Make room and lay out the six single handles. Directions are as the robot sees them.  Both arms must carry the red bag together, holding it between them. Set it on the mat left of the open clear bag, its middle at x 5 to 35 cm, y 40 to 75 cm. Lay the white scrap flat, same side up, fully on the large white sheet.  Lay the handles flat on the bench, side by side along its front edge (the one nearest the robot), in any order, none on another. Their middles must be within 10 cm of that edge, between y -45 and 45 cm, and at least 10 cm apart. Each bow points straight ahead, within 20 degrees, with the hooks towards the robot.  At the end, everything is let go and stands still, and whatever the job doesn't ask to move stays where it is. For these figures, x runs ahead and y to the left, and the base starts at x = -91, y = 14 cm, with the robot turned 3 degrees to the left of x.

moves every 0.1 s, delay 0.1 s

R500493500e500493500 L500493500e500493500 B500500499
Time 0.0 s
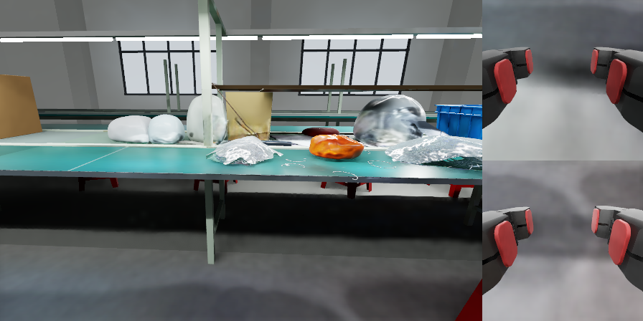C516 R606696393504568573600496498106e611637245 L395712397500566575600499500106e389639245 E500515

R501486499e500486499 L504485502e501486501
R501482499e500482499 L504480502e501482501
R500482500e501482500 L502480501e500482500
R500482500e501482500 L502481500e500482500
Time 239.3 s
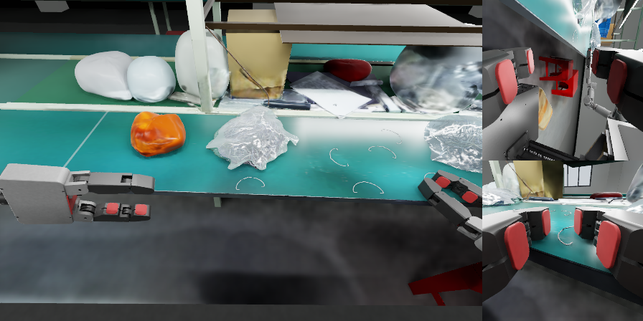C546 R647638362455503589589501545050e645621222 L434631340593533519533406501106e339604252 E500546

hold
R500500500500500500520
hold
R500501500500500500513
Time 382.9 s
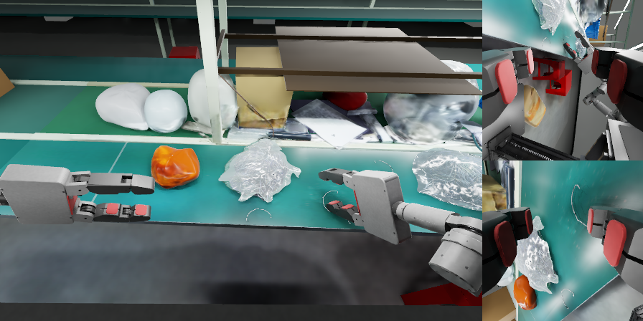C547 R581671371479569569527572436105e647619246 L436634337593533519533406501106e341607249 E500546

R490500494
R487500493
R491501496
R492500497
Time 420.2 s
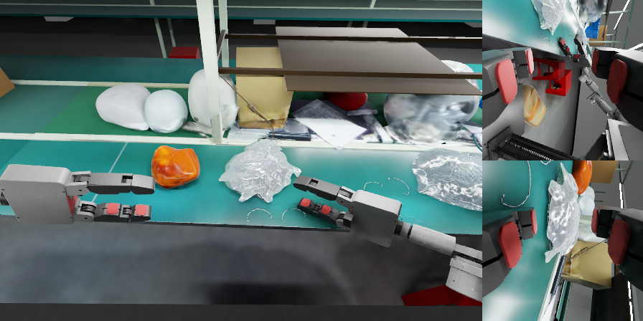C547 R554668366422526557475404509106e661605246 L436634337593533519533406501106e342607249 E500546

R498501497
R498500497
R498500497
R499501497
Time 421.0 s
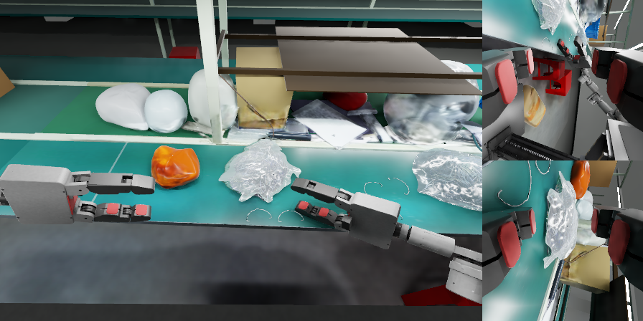C547 R552668363421525556475403508106e662605246 L436634337593533519533406501106e342607249 E500546

hold
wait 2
R502493502
R504487504
R521473511500502500500
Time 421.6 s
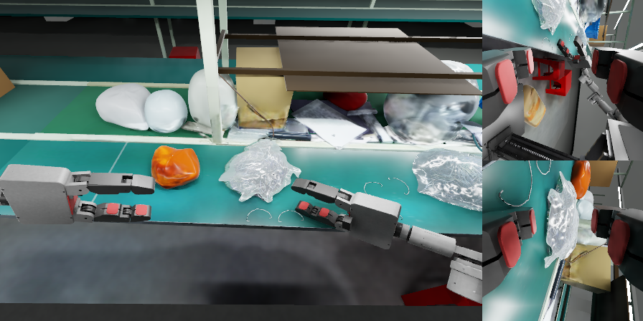C547 R553667364421526556475404510106e663602245 L436634337593533519533406501106e342607249 E500546

R537461518500503500500
R552473521501510499500
R560488521501516499500
R563499519499518499500
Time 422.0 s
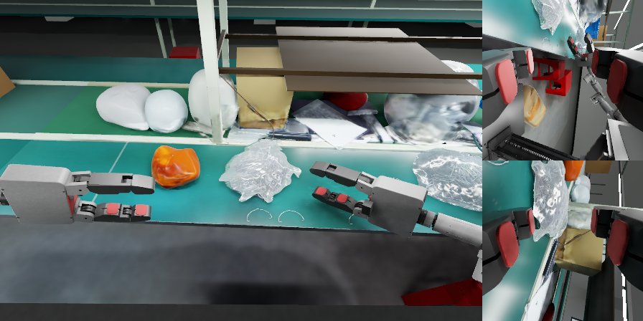C547 R572656371430526566476404512106e668596239 L436634337593533519533406501106e342607249 E500546

R562499519499518500500
R562498519500518500500
R562499518500518499500
R561499518500518499500
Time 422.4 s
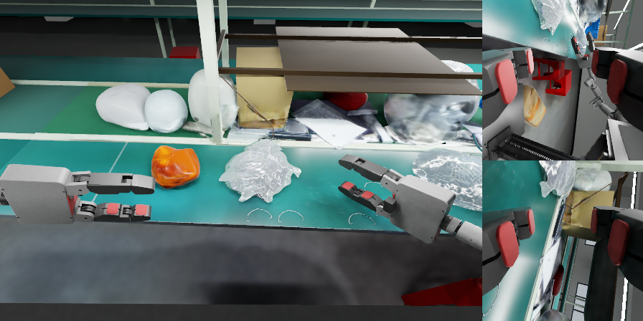C547 R599655380450527582478404518106e667599226 L436634337593533519533406501106e342607249 E500546

R561498519500518500500
R561499519500518500500
R561498519500518500500
R560502519500518500500
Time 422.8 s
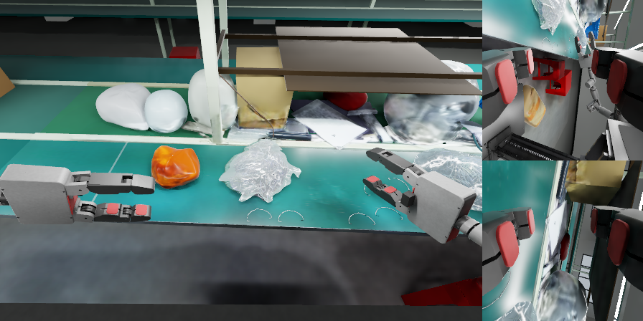C547 R625654388473527592484404523106e660608219 L436634337593533519533406501106e342607249 E500546

R560507519500519499500
R548515516500511500500
R537523512500503500500
R524517508e510493513
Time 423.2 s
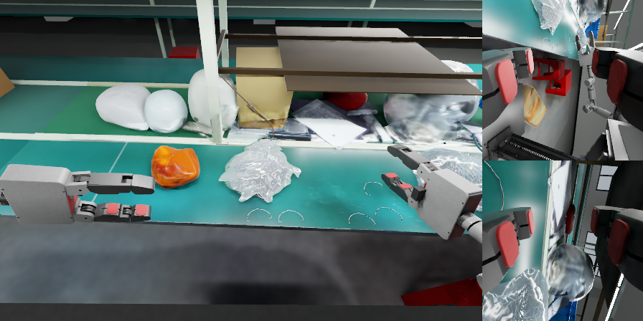C547 R645660394488527596487404525106e653616219 L436634337593533519533406501106e342607249 E500546

R512511505
R505505502
hold
hold
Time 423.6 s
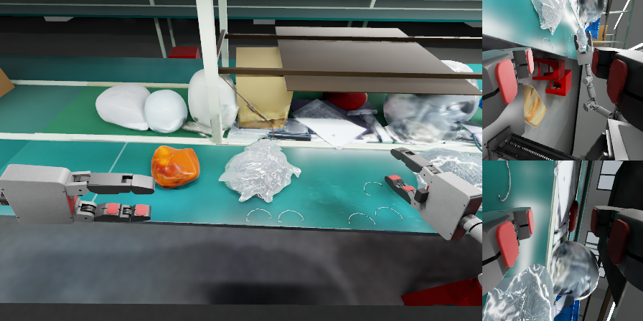C547 R648662395488526596487404525106e655615222 L436634337593533519533406501106e342607249 E500546

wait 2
R500505500
R500510500
R500512500
R499511500
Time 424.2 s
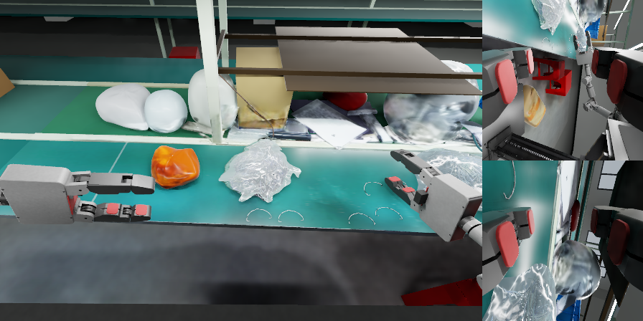C547 R648666395488527596487404525106e654616223 L436634337593533519533406501106e342607249 E500546

R499508501
R500507500
R500504500
R500502500
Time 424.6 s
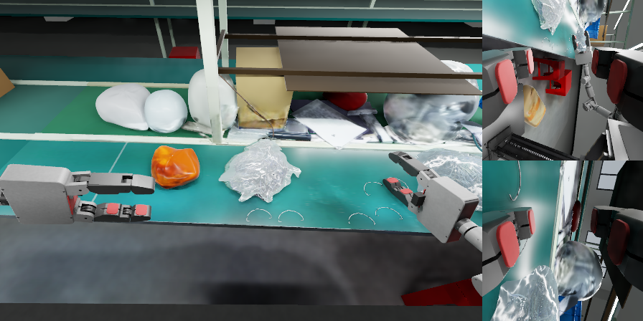C547 R648667395488526596487404524106e653617224 L436634337593533519533406501106e342607249 E500546

hold
hold
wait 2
R499501500500500501500
R499501500500501502500
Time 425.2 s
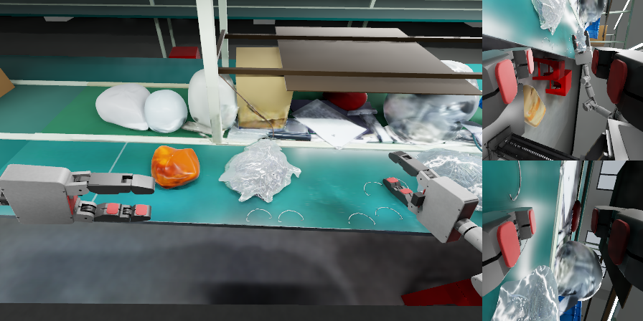C547 R648668395488526596487404524105e653617224 L436634337593533519533406501106e342607249 E500546

R496500499
R493500499
R489501499
R488501498
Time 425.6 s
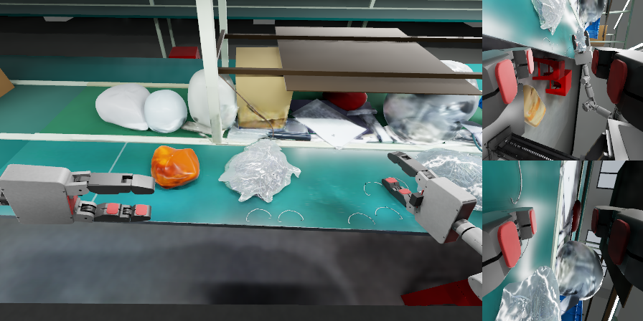C547 R646668395489526596488404524106e651618223 L436634337593533519533406501106e342607249 E500546

R492501498
R493501499
R492499500
R492500499
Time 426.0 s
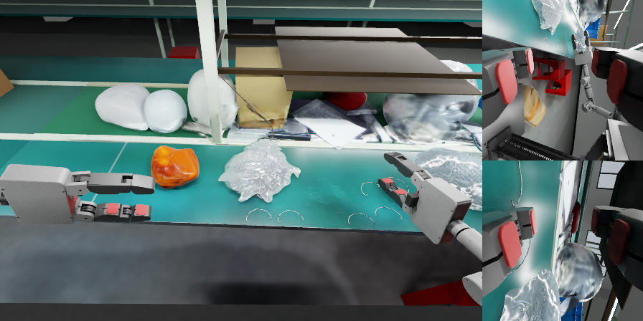C546 R644668399489526596488404525106e649621226 L438635342593533518533406501106e343608255 E500546

R493501499
R493500499
R493500499
R494500500
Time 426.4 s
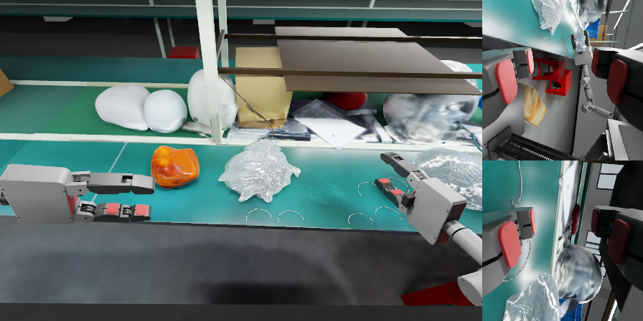C546 R641668398489526596488404524106e647622225 L438635342593533518533406501106e343608255 E500546

R495500500
R495500499
R495500499
R495501500
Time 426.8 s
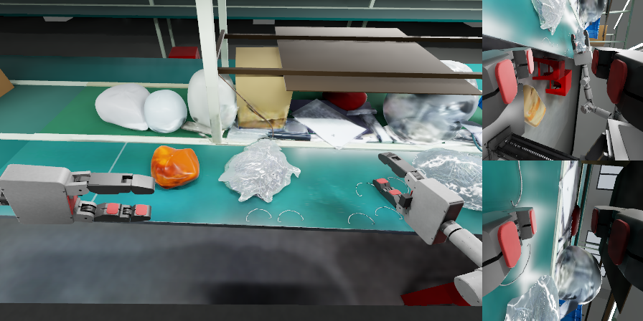C546 R639668398489526596488404524106e645624225 L438635342593533518533406501106e343608255 E500546

R496500500
R497500500
R497500500
R497500499
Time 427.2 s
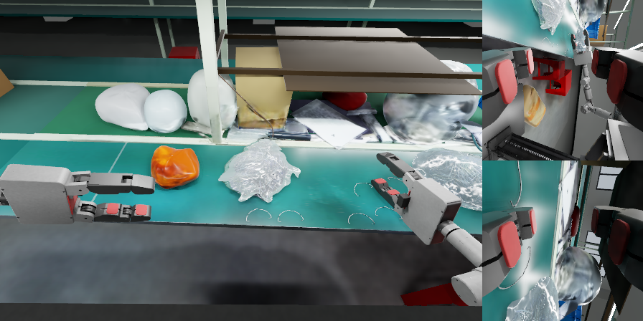C546 R638668398489526596488404524106e644624224 L438635342593533518533406501106e343608255 E500546

R496500499
R496500500
R496500500
R497501500
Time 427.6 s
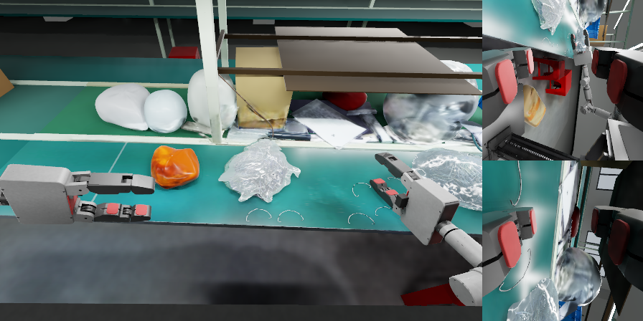C546 R636668398489526596488404524106e643625224 L438635342593533518533406501106e343608255 E500546

R497500500
R497500499
R496500499
R497500500
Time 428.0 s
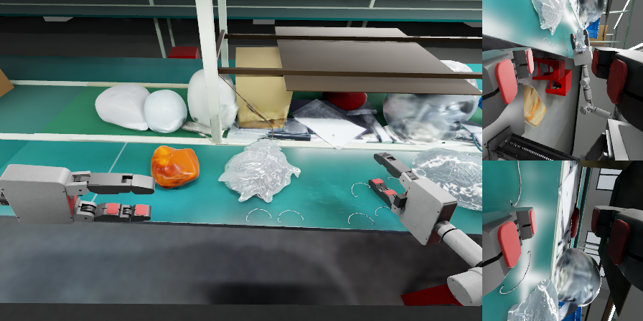C546 R635668398489526596488404524106e642626224 L438635342593533518533406501106e343608255 E500546

hold
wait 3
R499500500
R498500500
R495500501
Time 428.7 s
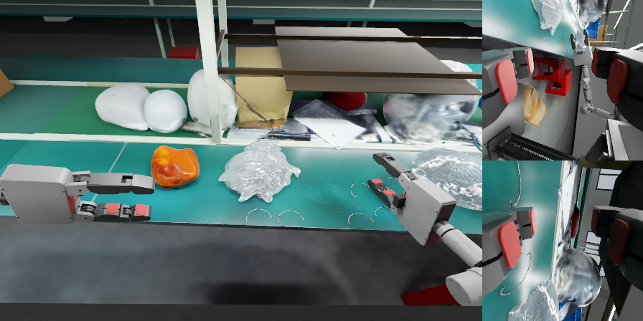C546 R634668398489526596488404524106e641626224 L438635342593533518533406501106e343608255 E500546

R492500501
R490500501
R489500501
R488500500
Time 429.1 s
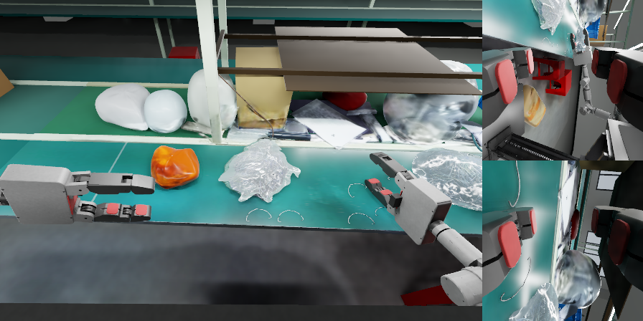C546 R630668399489526596489404524106e638628224 L438635342593533518533406501106e343608255 E500546

R488500500
R489501501
R490500501500499500500
R492500500
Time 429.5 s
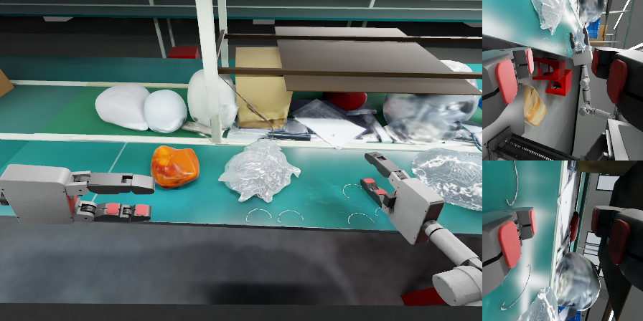C546 R626668399489526596488404524106e635629224 L438635342593533518533406501106e343608255 E500546

R493500500500498500500
R493500500
R493500500500498500500
R495500500
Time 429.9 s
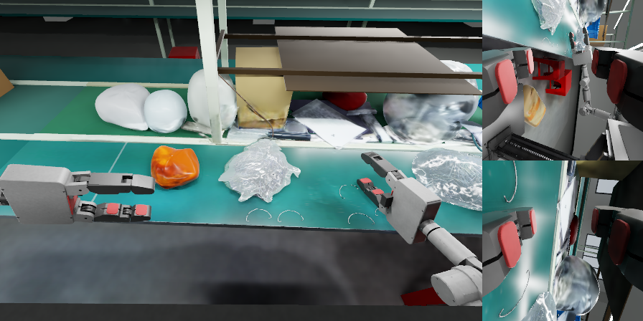C546 R622668399486526596488404524105e636629224 L438635342593533518533406501106e343608255 E500546

R495500499500498500500
R495500499
R496500500500498500500
R496500500
